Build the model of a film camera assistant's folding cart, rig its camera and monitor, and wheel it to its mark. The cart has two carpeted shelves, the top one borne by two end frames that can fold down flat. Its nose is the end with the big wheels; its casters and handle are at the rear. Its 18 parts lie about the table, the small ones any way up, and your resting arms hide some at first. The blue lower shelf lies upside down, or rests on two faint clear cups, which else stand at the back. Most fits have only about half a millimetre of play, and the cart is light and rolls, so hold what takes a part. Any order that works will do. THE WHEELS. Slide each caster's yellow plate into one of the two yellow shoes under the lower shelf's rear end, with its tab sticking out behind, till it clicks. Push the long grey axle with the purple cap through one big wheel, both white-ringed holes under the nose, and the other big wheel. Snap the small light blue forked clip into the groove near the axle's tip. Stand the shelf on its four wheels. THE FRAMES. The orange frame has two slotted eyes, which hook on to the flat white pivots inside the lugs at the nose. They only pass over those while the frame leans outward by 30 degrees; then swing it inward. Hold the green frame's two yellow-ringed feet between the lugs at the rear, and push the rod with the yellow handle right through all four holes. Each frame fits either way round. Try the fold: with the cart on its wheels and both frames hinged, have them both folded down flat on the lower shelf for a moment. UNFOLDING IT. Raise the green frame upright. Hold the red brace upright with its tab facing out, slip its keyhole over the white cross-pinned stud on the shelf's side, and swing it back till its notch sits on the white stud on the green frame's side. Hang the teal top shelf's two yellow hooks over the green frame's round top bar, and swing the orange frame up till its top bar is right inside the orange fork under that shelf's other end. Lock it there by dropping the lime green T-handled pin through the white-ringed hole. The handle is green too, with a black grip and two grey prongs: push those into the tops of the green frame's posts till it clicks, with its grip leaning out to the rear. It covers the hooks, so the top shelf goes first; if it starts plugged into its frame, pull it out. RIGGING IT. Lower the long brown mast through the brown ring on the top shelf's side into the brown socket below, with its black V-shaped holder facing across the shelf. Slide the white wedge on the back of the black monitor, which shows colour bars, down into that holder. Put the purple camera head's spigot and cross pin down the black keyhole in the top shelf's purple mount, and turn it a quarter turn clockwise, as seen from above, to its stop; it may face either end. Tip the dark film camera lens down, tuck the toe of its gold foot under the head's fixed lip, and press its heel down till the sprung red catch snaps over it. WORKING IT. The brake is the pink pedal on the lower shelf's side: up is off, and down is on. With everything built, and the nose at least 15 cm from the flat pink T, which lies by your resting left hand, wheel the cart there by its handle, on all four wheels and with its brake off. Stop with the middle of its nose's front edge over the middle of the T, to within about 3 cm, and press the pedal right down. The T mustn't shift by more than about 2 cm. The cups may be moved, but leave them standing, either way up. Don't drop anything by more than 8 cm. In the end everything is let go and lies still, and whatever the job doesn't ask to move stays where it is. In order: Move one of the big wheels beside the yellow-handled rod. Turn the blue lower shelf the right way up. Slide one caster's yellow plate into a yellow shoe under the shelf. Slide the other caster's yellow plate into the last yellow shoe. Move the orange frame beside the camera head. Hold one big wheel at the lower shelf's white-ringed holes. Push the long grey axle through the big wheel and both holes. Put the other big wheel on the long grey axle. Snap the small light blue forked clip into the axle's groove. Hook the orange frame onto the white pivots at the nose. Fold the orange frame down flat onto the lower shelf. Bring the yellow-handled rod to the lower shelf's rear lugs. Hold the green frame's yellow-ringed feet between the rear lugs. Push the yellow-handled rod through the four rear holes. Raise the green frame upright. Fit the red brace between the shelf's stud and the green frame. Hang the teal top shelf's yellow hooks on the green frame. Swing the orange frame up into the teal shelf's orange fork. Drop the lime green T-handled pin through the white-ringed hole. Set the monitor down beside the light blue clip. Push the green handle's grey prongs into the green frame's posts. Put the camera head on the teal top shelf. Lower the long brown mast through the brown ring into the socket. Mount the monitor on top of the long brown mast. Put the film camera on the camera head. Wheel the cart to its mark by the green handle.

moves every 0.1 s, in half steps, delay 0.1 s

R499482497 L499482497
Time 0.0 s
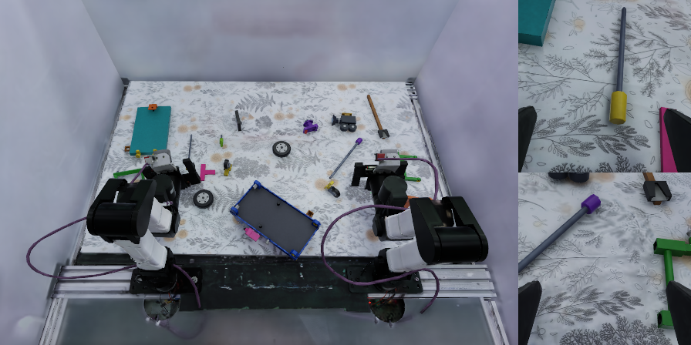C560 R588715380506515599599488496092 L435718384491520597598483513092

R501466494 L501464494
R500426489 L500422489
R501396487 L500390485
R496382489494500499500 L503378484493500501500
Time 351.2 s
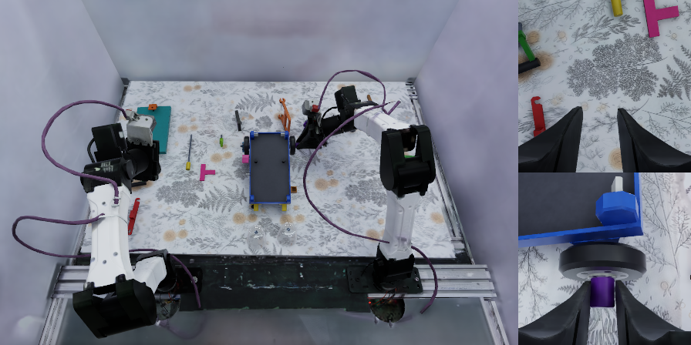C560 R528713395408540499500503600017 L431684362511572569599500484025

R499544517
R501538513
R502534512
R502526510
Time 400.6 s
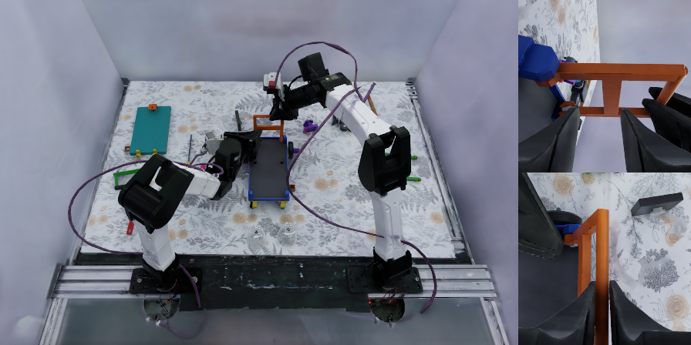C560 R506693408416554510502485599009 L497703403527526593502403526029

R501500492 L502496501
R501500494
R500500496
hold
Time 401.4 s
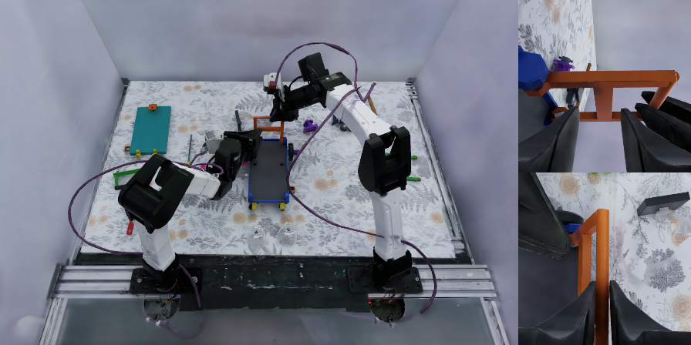C560 R506693406416554508501487599009 L497703403527525593501403525029

hold
L488500497
L475496493
L446490488
L426480485
L434480487
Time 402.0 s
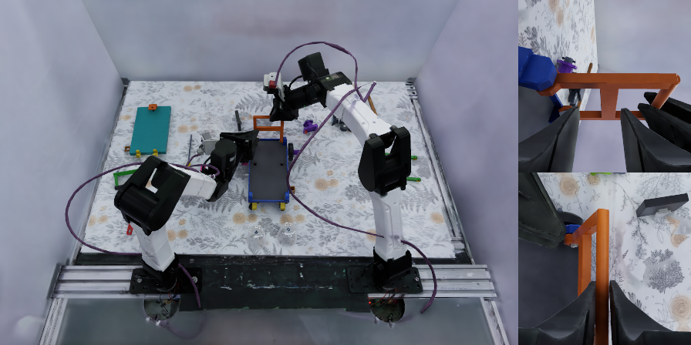C560 R506693407416554508501487599009 L491702401527525593500403526029

L446486488
L460498487498506504500
L462506486497506507500
L464506487497504507500
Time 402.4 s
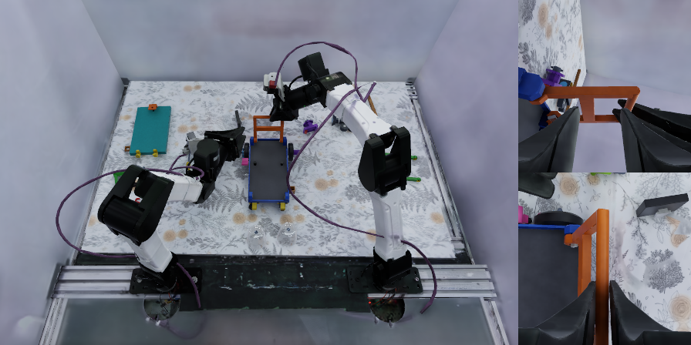C560 R506693407416554508501486599009 L482698400526523594497403524029

L472504488497504507500
L483508488497504507500
L484514491496504509500
L486514492494504508500
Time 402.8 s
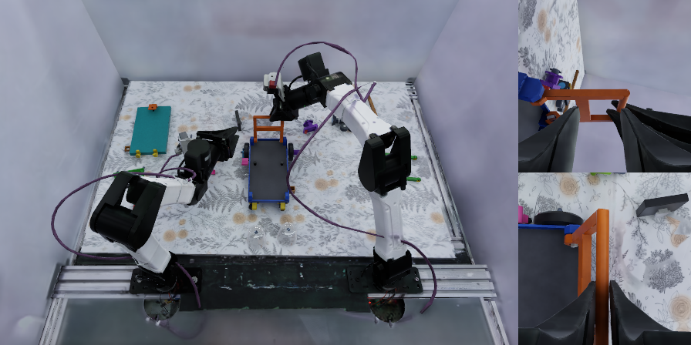C560 R506693407416554508501486599009 L478696399527522594497403524029

L482514492495502507500
L479510493497502507500
L482510492497502507500
L487512494497502507500
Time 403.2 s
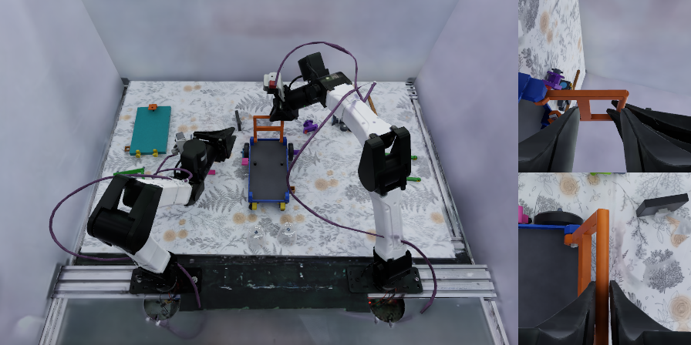C560 R506693407416554508501486599009 L476696399527522594497403524029

L493514495497502507500
L498516495497502507500
L497516497497502507500
L497514497497502507500
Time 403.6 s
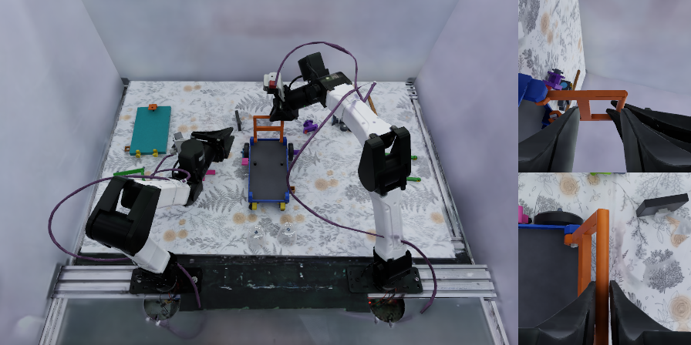C560 R506693407416554508501486599009 L475696399527522594497403524029

L497514497497502507500
L496512498498502506500
L496510498
L498506499
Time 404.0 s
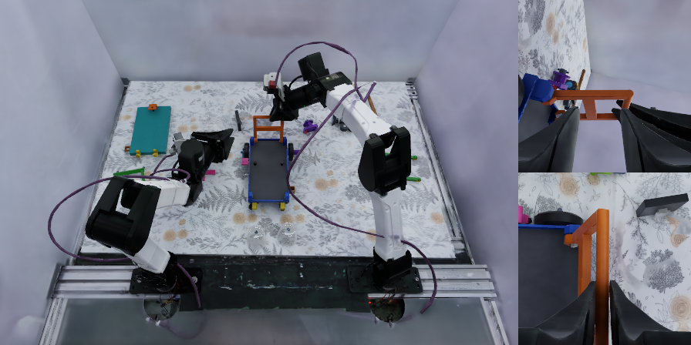C560 R506693407416554508501486599009 L475697398528524593500403525029

hold
hold
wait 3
R500500496506500501492 L495504502499500506500
R501496492513500501492 L488508502498502514500
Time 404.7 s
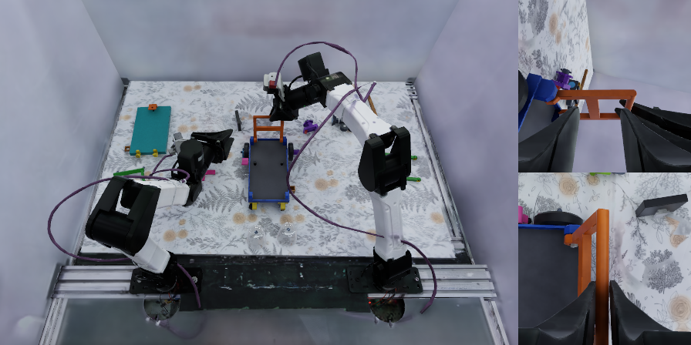C560 R506693407416554508501486599009 L475697398528524593501403525029

R501490483526500500492 L477514503499506528500
R505480474536502498492 L467518505499508539500
R504482467545504496492 L463514506501512548500
R502486466553506494492 L465512506503516554500
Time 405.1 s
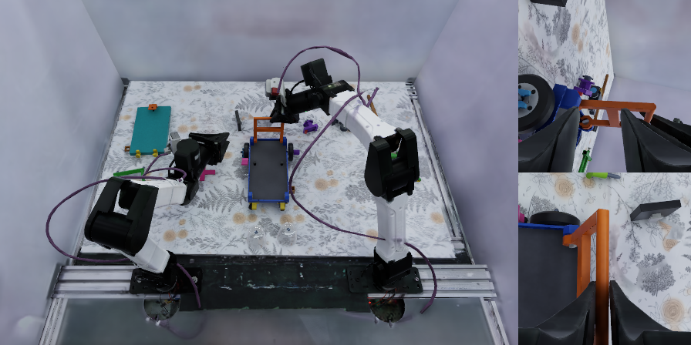C560 R506693403415550514500474596009 L470702398525532591516405528029

R503488468557506494492 L466508509504518556500
R504490471559506495492 L467506512503520558500
R502496475560506498492 L464506513502520560500
R504502476560508498492 L464506513502520560500
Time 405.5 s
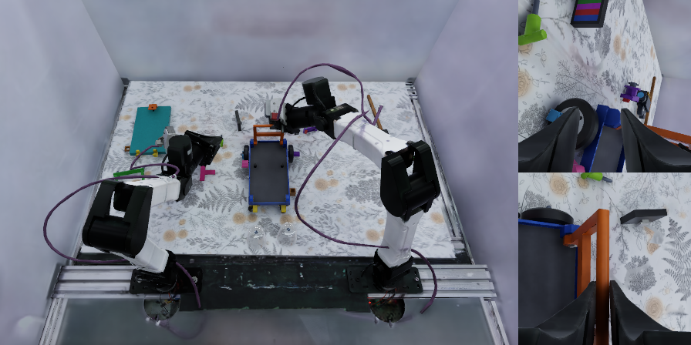C560 R506693397415546526499450586009 L464706399523540589542414528029

R502506479555508498492 L460508511502518560500
R503508482549508497492 L460510511502518560500
R503510488538508497492 L458510510504518561500
R504508491529508497492 L457508514504518561500
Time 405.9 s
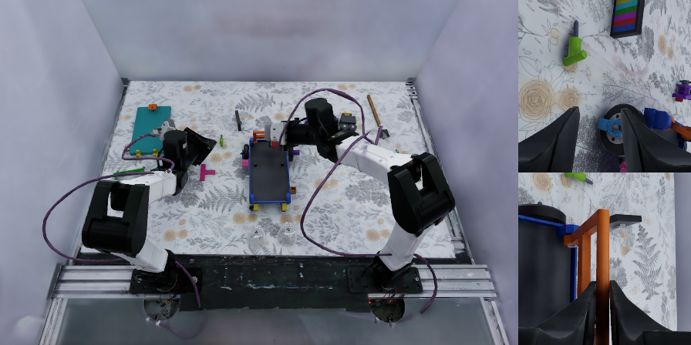C560 R506695393415537537499429570009 L458710399519546587566429524029

R506508492520508498492 L454508515504516561500
R507508490514508497492 L453510519502516560500
R505506489508508497492 L451514518502514562500
R506504492503506497492 L446518518501514564500
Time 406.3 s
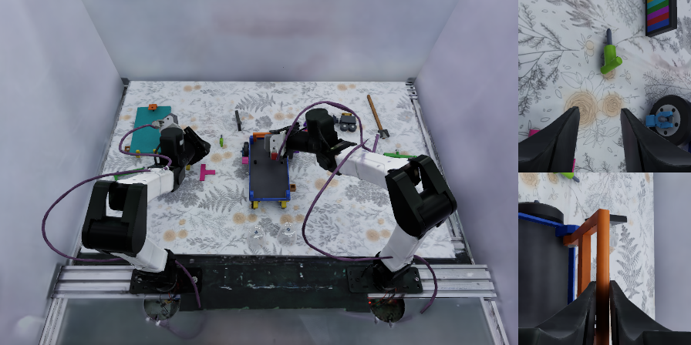C560 R506696393415533541500422563009 L453712399514550585585449516029

R506504492501506498492 L446522518499512563500
R506504492499506497492 L448518519501510557500
R506502492499506497492 L456508520502508546500
R506502492496506498492 L462504518502506540500
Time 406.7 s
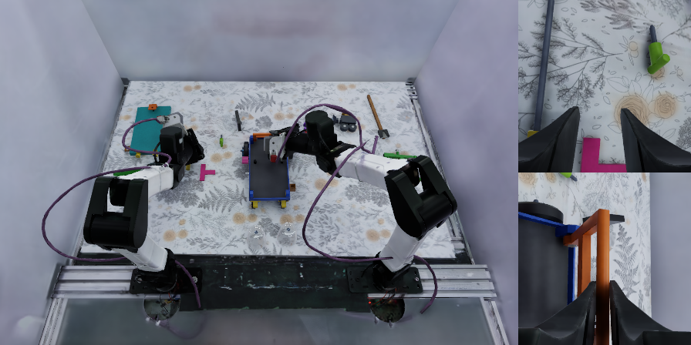C560 R506696393416533542500421561009 L448717399507554584596473509029

R507502494 L465500520505504535500
R507502499 L470498520504502530500
R504502500 L472498520503502528500
L476494520506500522500
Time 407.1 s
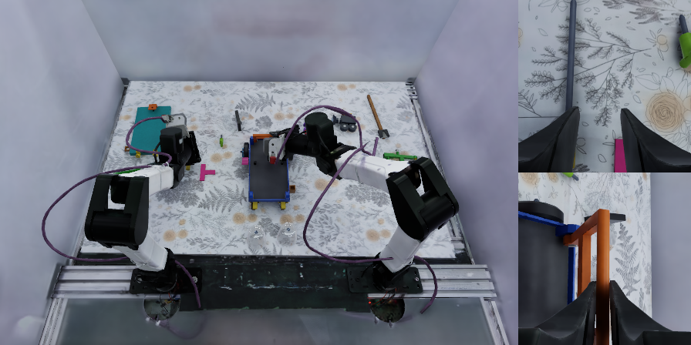C560 R506696392416534543500421562009 L445719399503556583599487505029

L475492522506500522500
L475492522506500522500
L479490524507500518500
L483488523508498512500
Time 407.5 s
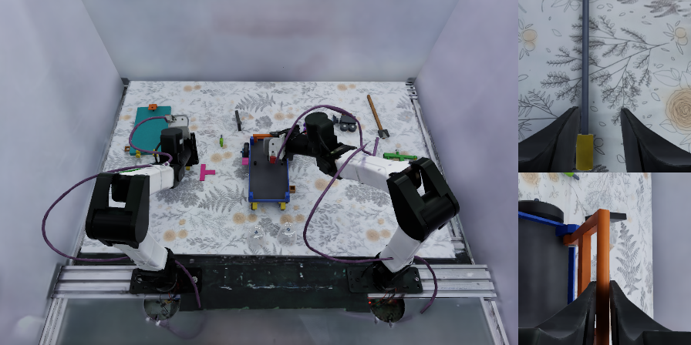C560 R506696392416534543501422562009 L442721399500557582600497502029

L488484523508496508500
L490482522509496504500
L492482523508496501500
L493482521508496501500
